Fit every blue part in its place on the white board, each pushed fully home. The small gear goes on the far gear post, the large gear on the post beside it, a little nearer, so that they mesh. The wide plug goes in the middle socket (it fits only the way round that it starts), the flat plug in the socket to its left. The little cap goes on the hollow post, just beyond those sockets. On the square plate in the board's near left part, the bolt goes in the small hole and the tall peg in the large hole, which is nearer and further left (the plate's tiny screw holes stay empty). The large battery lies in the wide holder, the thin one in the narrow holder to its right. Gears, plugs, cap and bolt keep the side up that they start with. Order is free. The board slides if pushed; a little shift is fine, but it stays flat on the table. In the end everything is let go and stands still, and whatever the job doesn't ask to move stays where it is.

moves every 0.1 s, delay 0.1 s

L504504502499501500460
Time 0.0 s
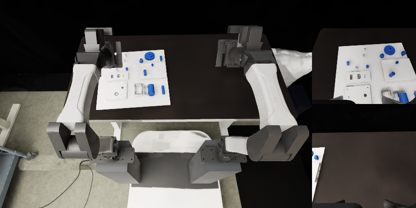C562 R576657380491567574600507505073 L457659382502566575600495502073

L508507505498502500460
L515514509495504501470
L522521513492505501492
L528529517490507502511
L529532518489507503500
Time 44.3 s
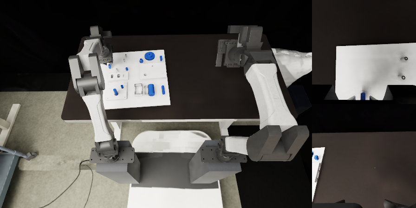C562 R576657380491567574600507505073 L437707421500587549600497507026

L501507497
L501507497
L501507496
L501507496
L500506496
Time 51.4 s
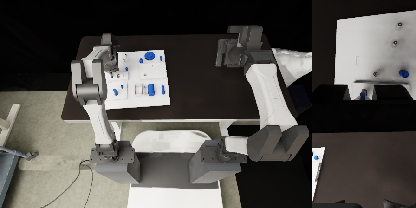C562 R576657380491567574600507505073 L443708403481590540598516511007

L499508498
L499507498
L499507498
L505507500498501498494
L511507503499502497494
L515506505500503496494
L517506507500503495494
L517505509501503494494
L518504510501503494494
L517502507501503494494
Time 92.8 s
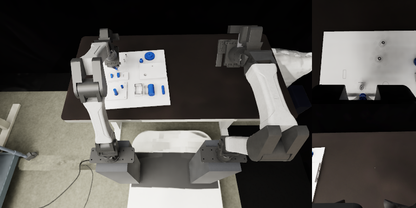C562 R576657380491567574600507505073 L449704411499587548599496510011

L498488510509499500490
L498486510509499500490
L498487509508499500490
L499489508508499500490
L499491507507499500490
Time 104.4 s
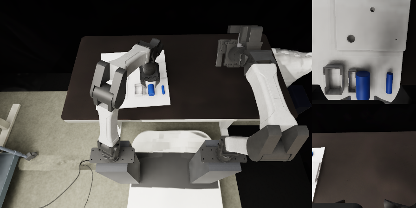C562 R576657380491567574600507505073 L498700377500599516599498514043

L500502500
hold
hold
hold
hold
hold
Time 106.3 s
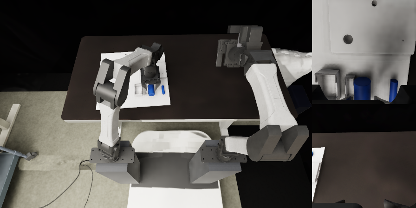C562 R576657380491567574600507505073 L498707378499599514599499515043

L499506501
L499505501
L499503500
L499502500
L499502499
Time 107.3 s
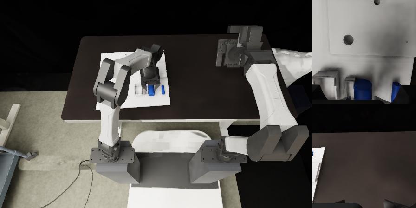C562 R576657380491567574600507505073 L498709378499599515599499516043

hold
L500500500500500500460
L500500500500500500460
L500500500500500500470
L500500500500500500472
L500499500500500500472
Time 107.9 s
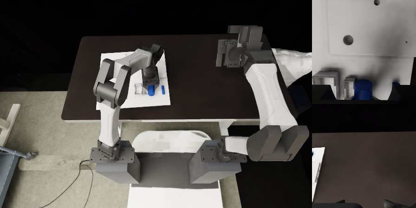C562 R576657380491567574600507505073 L498709378499599514599499516029

L500500500500500500472
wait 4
L500495500
L500491500
L500482500
L500473500
L499462502
L497454504
L488455503
L480458502501502499490
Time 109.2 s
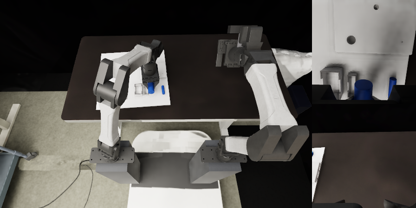C562 R576657380491567574600507505073 L496701379498599513598500517029

L470467501501503498490
L466472502501504498490
L476478501502505498490
L480486499502505498490
L484493498502506498490
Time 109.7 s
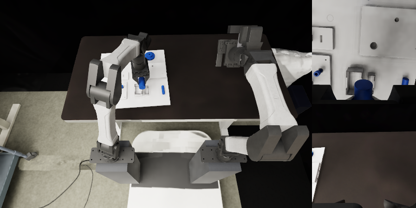C562 R576657380491567574600507505073 L485696381499599511598499519029

L488496497502506498490
L492499500503505498490
L495498504504504498490
L498498505505503498490
L499497505505503498490
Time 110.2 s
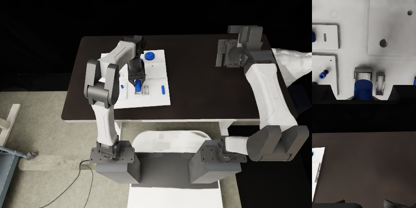C562 R576657380491567574600507505073 L481700379499600509599500515029

L500497504505503498490
L500497504504502498490
L501497504504502498490
L501497504504502498490
L501496503504502498490
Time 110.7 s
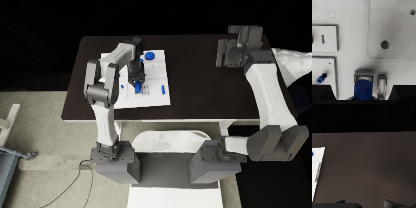C562 R576657380491567574600507505073 L481703379500600510599499515029

L501494503504502499490
L501492503504502499490
L501491504504502499490
L501491503503502499490
L501491502503502499490
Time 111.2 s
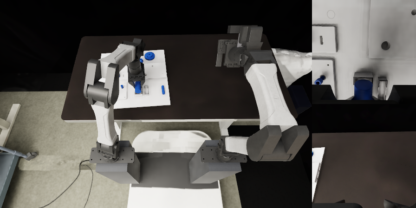C562 R576657380491567574600507505073 L481704379500599510599499514029

L501491502503502499490
L501492502503501499490
L501494501
L501497501
hold
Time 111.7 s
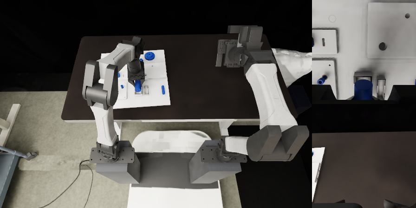C562 R576657380491567574600507505073 L481701380501599513599497513029

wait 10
L499503499498500500490
L499506499
L499507498
L499509498497500501490
L499510498496500501490
L499512498496500501490
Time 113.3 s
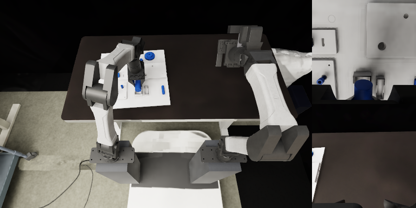C562 R576657380491567574600507505073 L481702380501599512599497513029

L499511498496500501490
L499508498497500501490
L499506498
L499506499
L499506499
L499506498
L499505499
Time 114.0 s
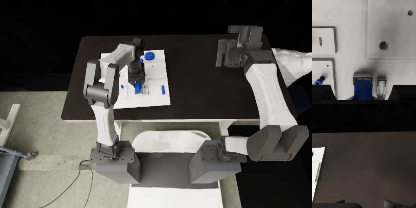C562 R576657380491567574600507505073 L481704380501599510599498513029

L499503499
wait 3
L499500505502500500490
L499499510504500500490
L499499515505500500490
L500498519507500500490
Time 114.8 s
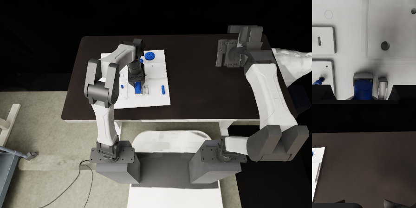C562 R576657380491567574600507505073 L481705380501599510599498513029

L500498517506500500490
L501496517507500499490
L501498515506500499490
L501500512505500499490
L501502511505500500490
L501503511505500500490
L501504510505500500490
L501506509505500500490
L501507509505500500490
L501507508504500500490
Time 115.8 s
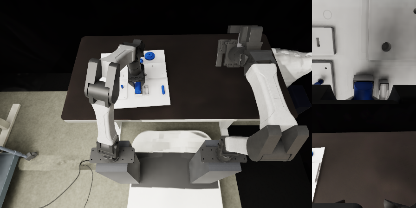C562 R576657380491567574600507505073 L481707380501600510599498513029

L501506508504500500490
L501507507504500500490
L501508505503500500490
L501507504502500500490
L501506502501500501490
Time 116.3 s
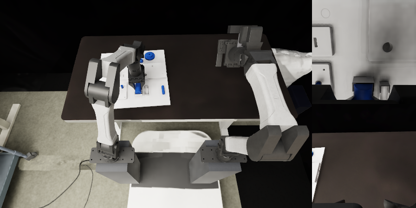C562 R576657380491567574600507505073 L481708380501600510599498513029

L501505501
L500505501
L499505501
L499505501
L499505501
L499505501
L500505501
L499505501
L499505501
L500500501501500500490
L501495501
L501495501501500499519
L501495501501500499519
L501495501502500499518
L498496500
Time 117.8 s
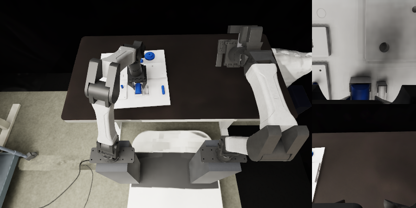C562 R576657380491567574600507505073 L482708380503599510599495512048

L496496500
L496496500
L497496500
L497496500
L498491500
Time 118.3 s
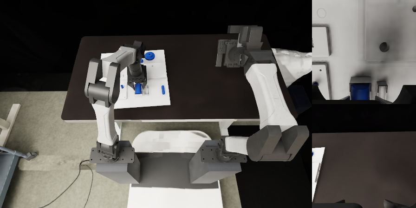C562 R576657380491567574600507505073 L481708379502599510599497513047

L501485500500500500500
L504477499
L506472500
L517469503
L525470503
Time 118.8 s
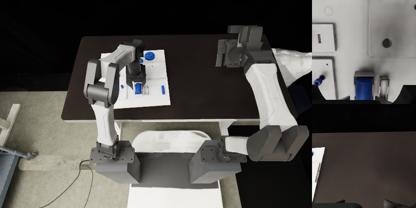C562 R576657380491567574600507505073 L481703379500600508599499513047

L538475501
L547482498
L539489498500498499500
L539497498499496499483
L540504499498495500483
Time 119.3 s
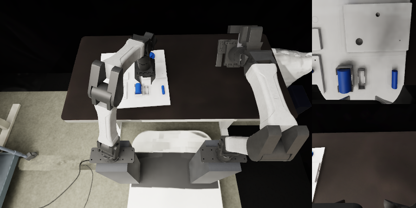C562 R576657380491567574600507505073 L496694378502599513599497510029

L536506500498495501493
L537509500498496500509
L533511500499496500500
L529512501499496500500
L525515502499497500500
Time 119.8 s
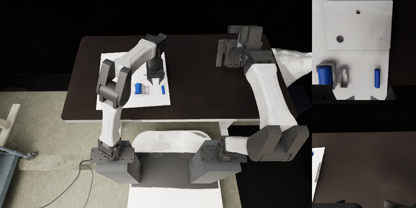C562 R576657380491567574600507505073 L506696378500599513599498512029

L522515503
L519515504
L517513505
L517512506
L517512506
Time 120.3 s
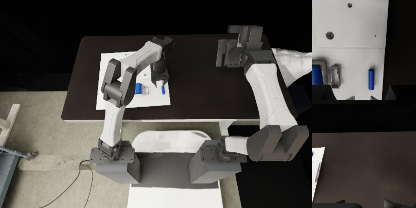C562 R576657380491567574600507505073 L510699377499599512599499514029

L516514506
L516515506
L514513505
L512511504
L511509503
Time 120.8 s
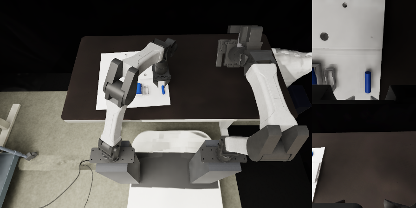C562 R576657380491567574600507505073 L512701378500599513599499514029

L510509503
L510509503
L510508502
L509507502
L507503503
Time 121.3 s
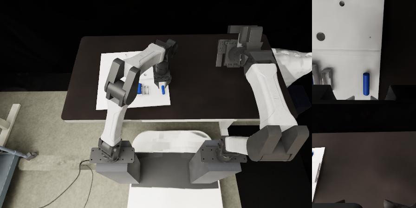C562 R576657380491567574600507505073 L513703378499599511599499514029

L504499503
L502497503
L501498501
hold
hold
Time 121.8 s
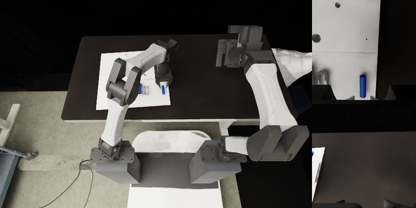C562 R576657380491567574600507505073 L514703379500599513599498514029

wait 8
L499504499
L499507500
L499512501
L499516502
L499517501500499500500
L499519500
L498519499
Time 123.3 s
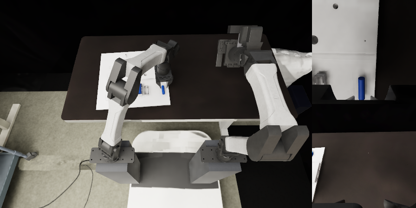C562 R576657380491567574600507505073 L515705380501599514599497514029

L498518501
L498516500
L498515500
L497515500
L497514499
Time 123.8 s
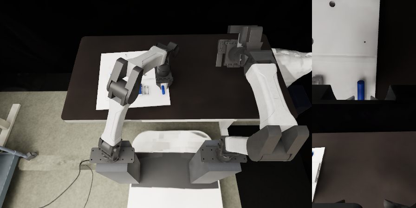C562 R576657380491567574600507505073 L515708380501599514599497514029

L497513499
L496511498
L496510498
L496510498
L496509498
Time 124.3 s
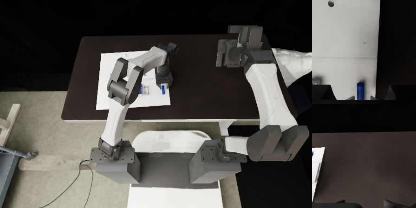C562 R576657380491567574600507505073 L515709380501599514599497515029

L497508498
L499505499
L500502500
hold
hold
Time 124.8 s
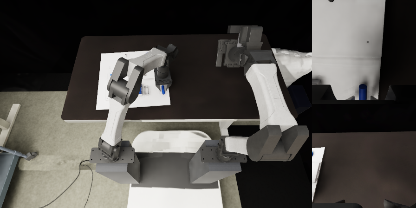C562 R576657380491567574600507505073 L514711380500599513599498515029

hold
L500500500499500500471
L500500499499500500471
L500500500499500500484
L500499500500500500490
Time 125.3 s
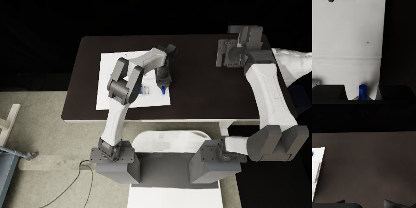C562 R576657380491567574600507505073 L514711380500599513599498515011

L500499500500500500490
L500499500500500500490
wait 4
L500495500
L500491500
L500483500
L501476501
L500467502
L498461501
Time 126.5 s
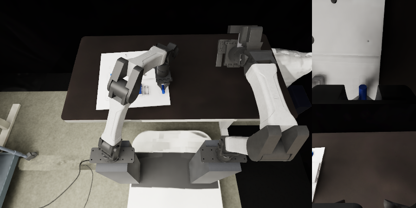C562 R576657380491567574600507505073 L514707380500599512599499515011

L492459500
L486458499
L478462498501501499490
L474463498
L469468499502503498490
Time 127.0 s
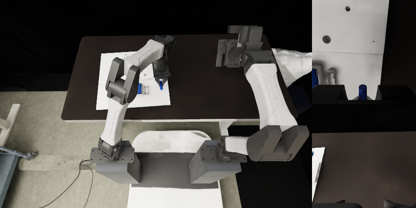C562 R576657380491567574600507505073 L509698380498600509599500517011

L465474500503504497490
L464487498502504498490
L464498496502505498490
L479500498503505498490
L489504501504505497490
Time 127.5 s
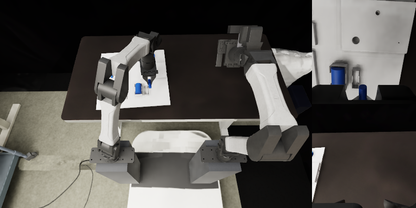C562 R576657380491567574600507505073 L494697379499600505598500517011

L495505505506504497490
L497506505507504497490
L498505504506503497490
L499502506507503497490
L500499508507502497490
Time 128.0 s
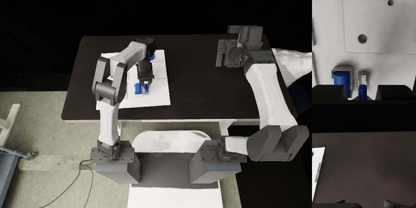C562 R576657380491567574600507505073 L492704378500600504599499515011

L500498507507502498490
L501496506507502498490
L501497505506502498490
L500498504505501498490
L500498504505501498490
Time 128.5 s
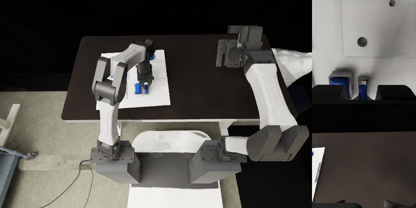C562 R576657380491567574600507505073 L492707379501600506599499514011

L500496504505501498490
L500494503505501499490
L501492504505501499490
L501492503504501499490
L501492503504501499490
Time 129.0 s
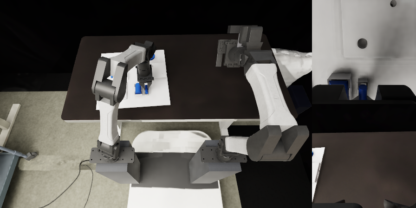C562 R576657380491567574600507505073 L492708379501600507599498514011

L501492503504502499490
L500492502504501499490
L500493502503501499490
L500495501
hold
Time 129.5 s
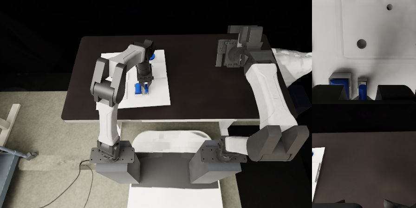C562 R576657380491567574600507505073 L492705380502599510599496514011

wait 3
L500502499
L501504498499501501490
L501505498
L500507498
L499509498498500501490
L499509498497500501490
L499509498497500501490
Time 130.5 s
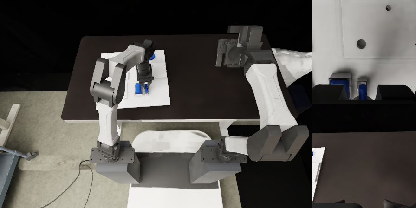C562 R576657380491567574600507505073 L492706379502599510599496513011

L499509498497500502490
L499509498497500502490
L499509498497500501490
L500509498497500501490
L500509498497500501490
L499509498497500501490
L499506499
L500502500
hold
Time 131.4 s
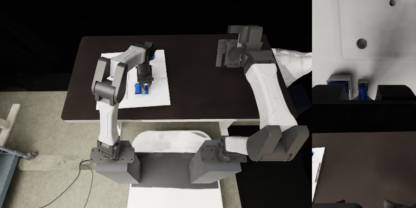C562 R576657380491567574600507505073 L492709379501600507599498513011

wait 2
L500499505502500500490
L501499510504500500490
L501499515506499500490
L501498519507499499490
L501498517507499499490
L502498515506500499490
L503501512505500500490
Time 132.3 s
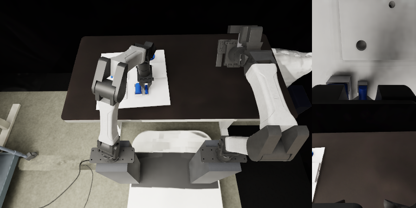C562 R576657380491567574600507505073 L492709379501600508599498513011

L503503509504500500490
L503503508504500500490
L502504507504500500490
L501505505504500500490
L500506504503500500490
L500508502502500500490
L500506501
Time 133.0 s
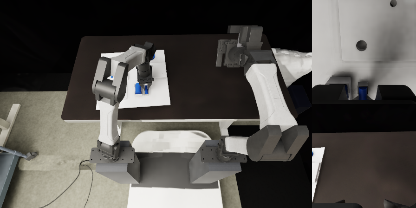C562 R576657380491567574600507505073 L492710379501600508599498513011

L500506499500500500490
L500506499
L500506499
L500506499
L500506499
L500506499
L500506500
L500506500
L500506500
L500500500
L500494501501500499490
L500495501501500499514
L500495501501500499512
L501495501501500500511
L501495501
